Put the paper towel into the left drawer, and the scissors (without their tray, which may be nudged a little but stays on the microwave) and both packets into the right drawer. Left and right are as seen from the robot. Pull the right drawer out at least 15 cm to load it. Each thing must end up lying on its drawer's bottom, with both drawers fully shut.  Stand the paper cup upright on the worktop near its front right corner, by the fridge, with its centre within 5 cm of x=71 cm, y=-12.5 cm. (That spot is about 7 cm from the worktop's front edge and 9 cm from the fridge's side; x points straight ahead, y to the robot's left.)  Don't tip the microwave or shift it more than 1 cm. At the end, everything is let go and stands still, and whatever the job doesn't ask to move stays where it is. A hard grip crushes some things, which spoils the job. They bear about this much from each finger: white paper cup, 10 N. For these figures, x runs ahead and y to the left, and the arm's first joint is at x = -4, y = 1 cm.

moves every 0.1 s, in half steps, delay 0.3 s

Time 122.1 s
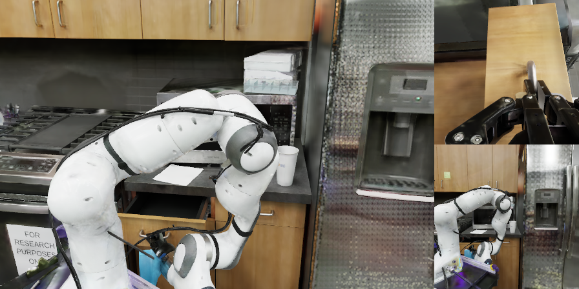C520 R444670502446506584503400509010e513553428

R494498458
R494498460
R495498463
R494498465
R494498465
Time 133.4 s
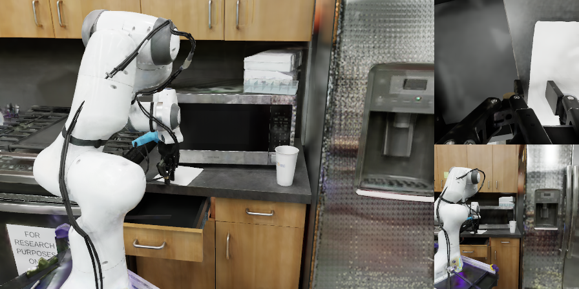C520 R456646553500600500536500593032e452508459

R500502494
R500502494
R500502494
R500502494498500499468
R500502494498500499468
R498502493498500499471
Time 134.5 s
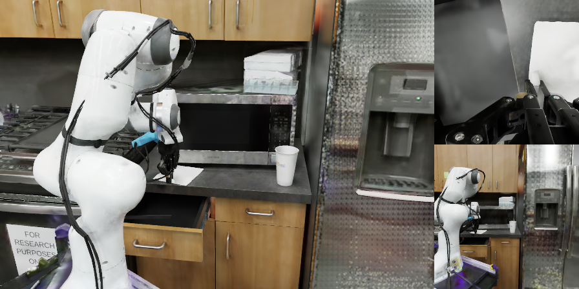C520 R456645553500600501536499593009e452508458

R500502492
R500502492
R500502492
R500502492
R500502492
R500502492
R500502492
R500502492
R500502492
R500502492
R500502492
R500502492
R497482476497498501492
R494460458497496501492
R488450431497490501492
R483440413497484501492
R487442429499484502492
R484450424502482501492
R482462417502478501492
R482472425501478503492
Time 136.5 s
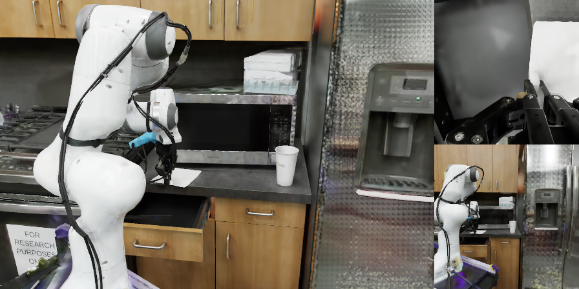C520 R455643546500600499533501594009e450504454

R482488423503478503492
R482500423506478502492
R486502437506482502492
R489522448506486502492
R492540464506490502492
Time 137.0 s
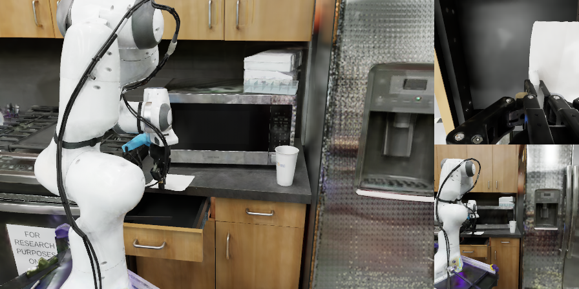C520 R452642531500600497523503597009e445499445

R496540480506492502492
R500556485504494501492
R502570492
R504564499
R499572502
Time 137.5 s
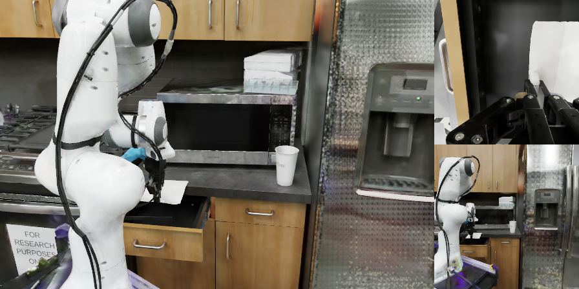C520 R449648521500600498517502599009e444498443

R496572505
R496568507
R496548511
R498540514
R501532517
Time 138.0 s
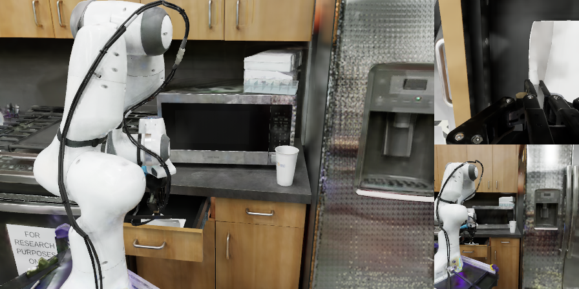C520 R449662516500600498515502599009e450503452

R504528520
R504526522
R504522522
R504522522
R503520524
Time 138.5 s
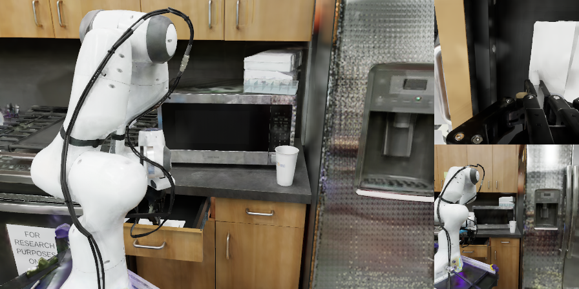C520 R449670513499600498516502599009e451508458

R503520524
R503518524
R502518520
R501516517
R502516515
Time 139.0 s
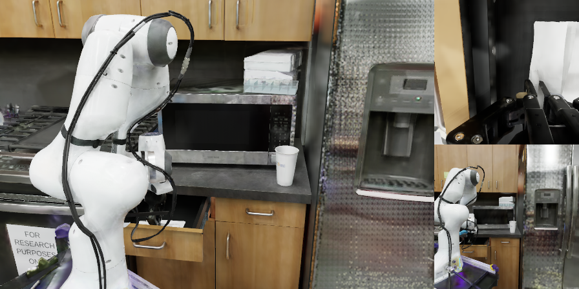C520 R449673513499600499516501599009e451510461

R502516515
R502516515
R500516515
R500516513
R500516513
R500516513
R500516513500498500517
R500516513500498500517
R500516513500500500516
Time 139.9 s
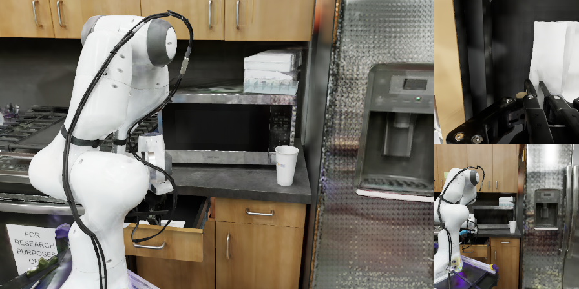C520 R449674514500600500516500599009e450510462

R501510517502500501507
R503506518
R502500515
R503496511
R502496507
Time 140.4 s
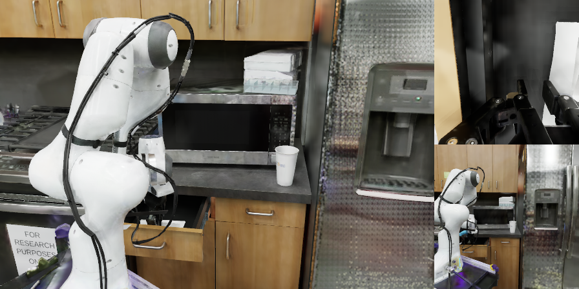C520 R449675514500600499515501599026e451511463

R501496503
hold
hold
R501450498496500492500
R501402498493500487500
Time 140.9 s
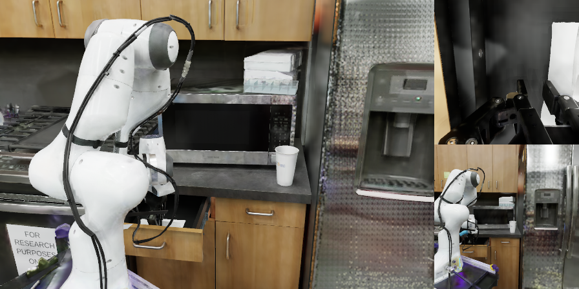C520 R449676516500600500515500599026e451512464

R501358490492500485500
R498324480492498485500
R496356472493500489500
R494382431497494510500
R494412398500490527500
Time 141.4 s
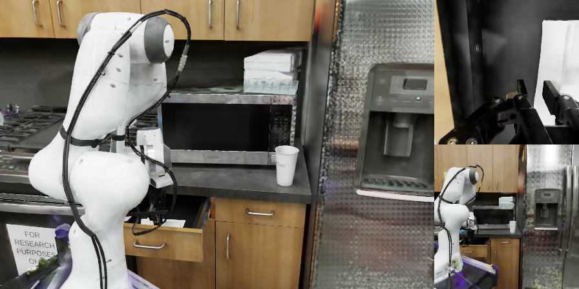C520 R449667518504600498515501599026e448507458

R495442377501486542494
R496458371504484547494
R490468373507484550500
R484474378510482554500
R482476385512482556500
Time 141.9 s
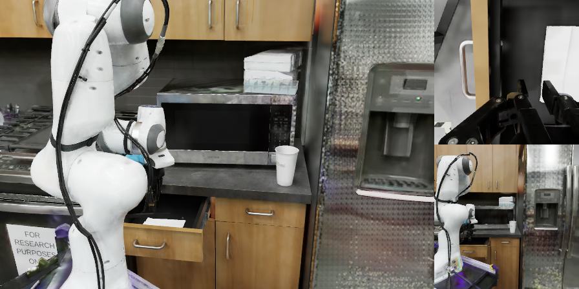C520 R447651512496600498514502599025e441497440

R481478393514484557500
R479478401516486557500
R477480407517488558500
R474498414524492551500
R475518421527498546500
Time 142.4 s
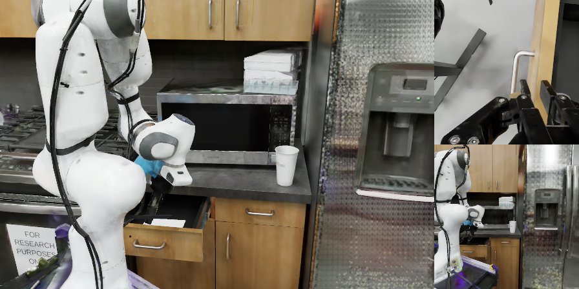C520 R446649490462592499505503600020e440493430

R475528438524500537500
R478552462523506520500
R483570486523512505500
R487582500523514495500
R492572500518510491500
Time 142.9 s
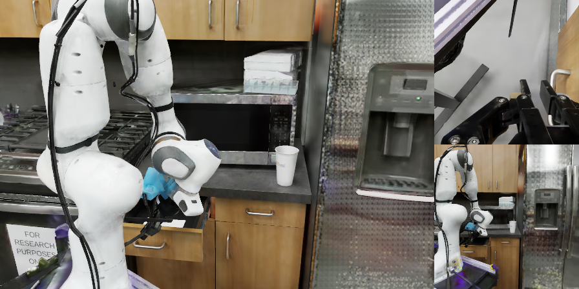C520 R445651474440580505501495600020e446494430

R491566501514508490500
R494558506512508489500
R498550514512508487500
R498544514512506489500
R498538514509504490500
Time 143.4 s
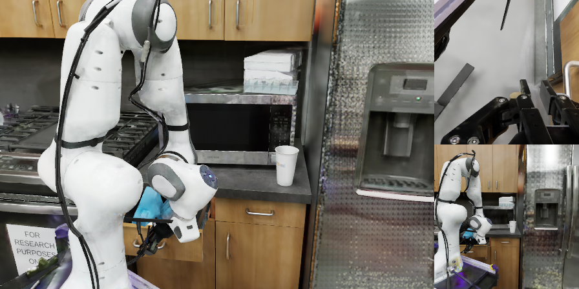C520 R443664472441579519510484598020e455500442

R498532512509504490500
R498528512509504492500
R499526510509504492500
R499524510507504492500
R499524510507504492500
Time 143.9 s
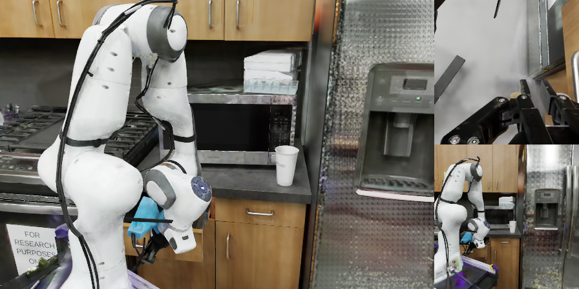C520 R443671472446581525514479597020e459504449

R497518510506502494500
R497512510504500495500
R498506508
R497502510504500495500
R498500508504500495500
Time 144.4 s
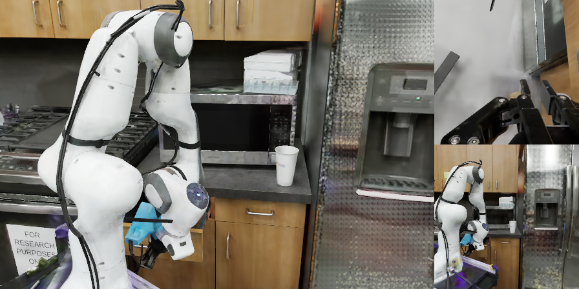C520 R443675473449581528515476596020e462507453

R498500508504500495500
R496500505
hold
hold
hold
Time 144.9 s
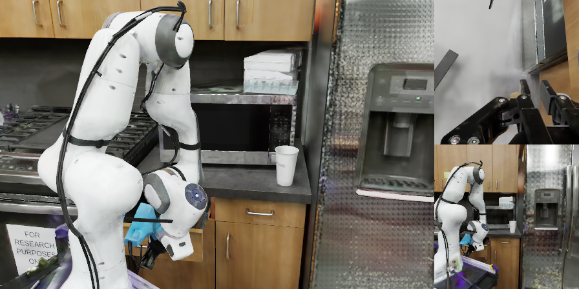C520 R443675473450582529515475596020e462508454

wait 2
R504498514
R506498529
R509498551502500501500
R510500568504500501500
R512502583510500501500
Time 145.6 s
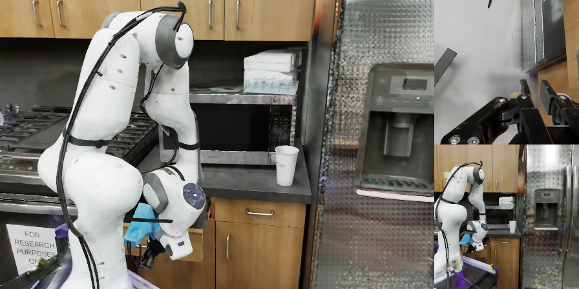C520 R443675474451582530514474596020e462508454

R512506594515502500500
R511508600519502500500
R514508616523502499500
R515506624527502500500
R514506624527500500500
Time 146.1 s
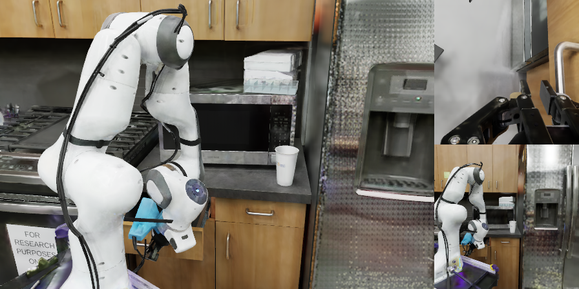C520 R445675484452581533513469594020e462509455

R515506626529500501500
R515506626530500499500
R514504622530500499500
R514504624530500499500
R514504624530500499500
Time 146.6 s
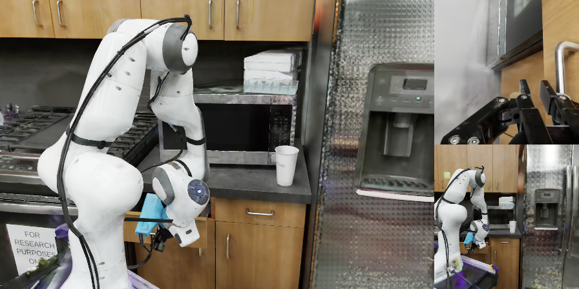C520 R448676501454577544512456589020e464513459

R512504621529500501500
R514504624529500501500
R513504626527500500500
R512504609523500501500
R510502602518500502500
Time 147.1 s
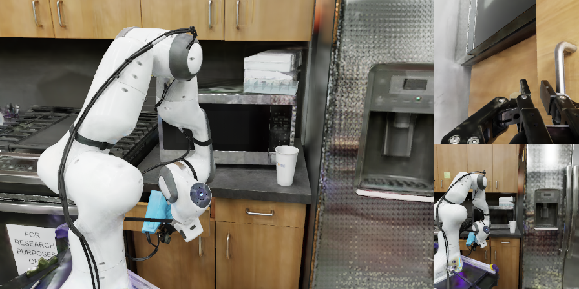C520 R451677519456571555511443581020e466518463

R509500593514500502500
R506498573510500503500
R504498566508500502500
R504498560
R503496558
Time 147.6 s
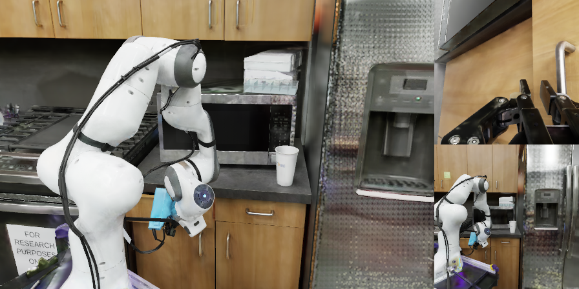C520 R453678533456566562510436576020e468523467

R502496547
R501496544
R500496540
R500496540
R500496540
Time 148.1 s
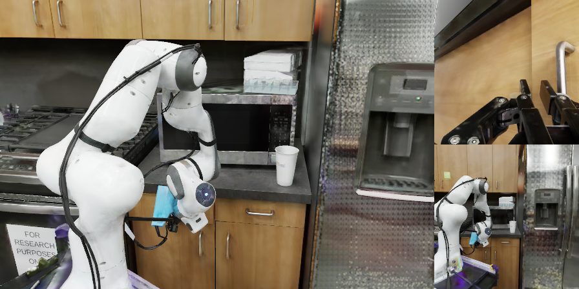C520 R454678541457564564509433574020e468525470

R501496542
R500496540
R500496534
R498496527
R497496522
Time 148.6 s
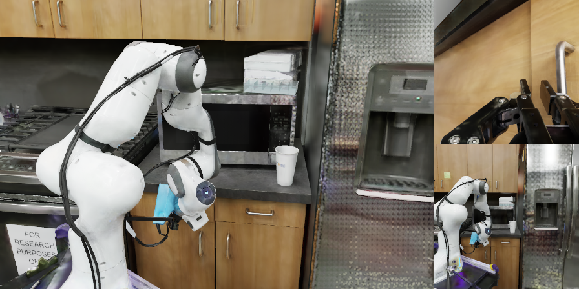C520 R454678544457563564510433573020e468526470

R498496518
R497496516
R497496516
R497496516
R497496516
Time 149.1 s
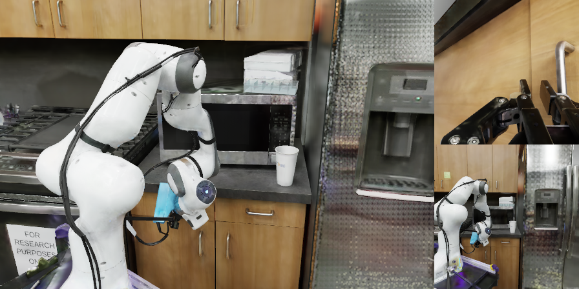C520 R455678546457563564511433573020e467527471

R504484489
R511474459
R517462432
R521454406
R517456413
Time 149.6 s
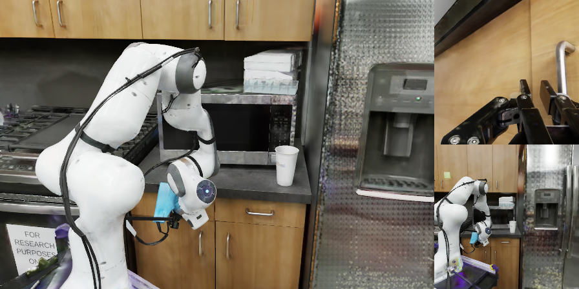C520 R455678546457564564511433574020e468526471

R513454412501498503540
R507454416503498503540
R502456419504496501538
R500462433504496501528
R497442436504496501519
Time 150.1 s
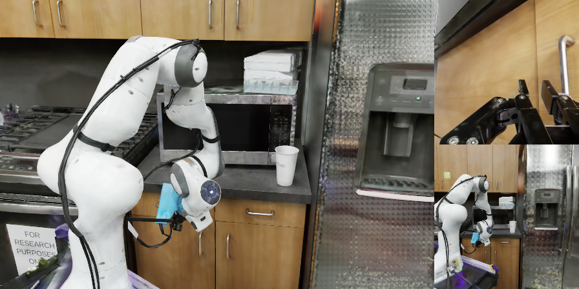C520 R458675538457564564512434574023e469522467

R495422436504496501510
R492430445
R493442456
R492458466
R491472470
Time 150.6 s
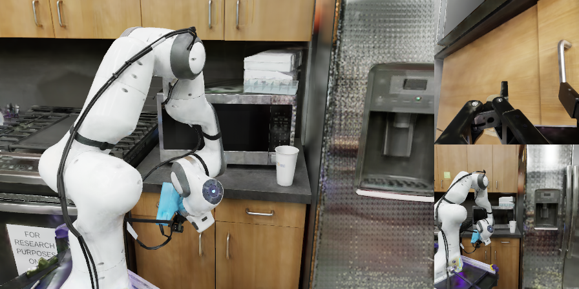C520 R460670529457564563511434575061e468517462

R492482472
R491484474
R494486479
R498488487
R500490494
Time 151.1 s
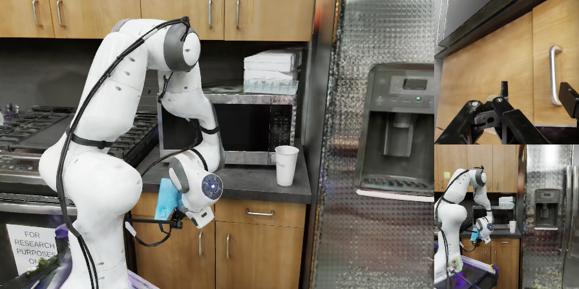C520 R459665527457564564510433574061e465512457

R502494501
hold
hold
R499504502
R499506502
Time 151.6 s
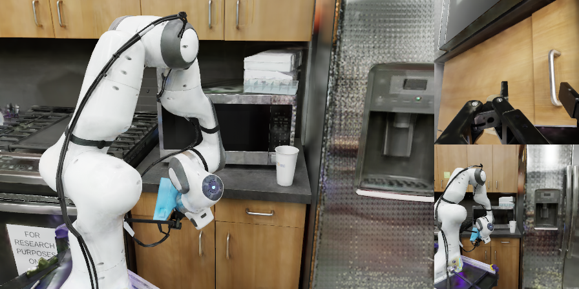C520 R459662524456563564511433574061e464510455

R499506502
R499506502
R499506502
R499506502
R499504502
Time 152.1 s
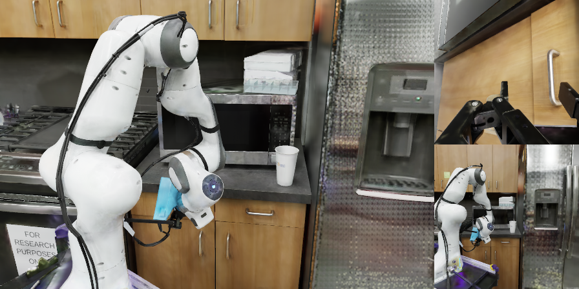C520 R459662524456563564511433574061e464510455

R499504502
R499504502
R499504502
R499504502
R499504502
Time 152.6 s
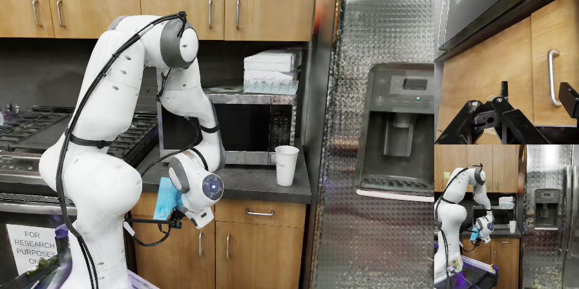C520 R459662524456563564511433574061e464510455

R499504502
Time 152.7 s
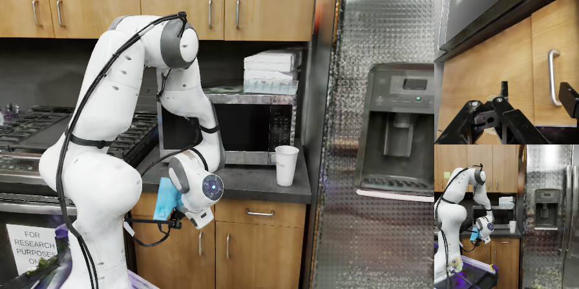C520 R459662524456563564511433574061e464510455

done
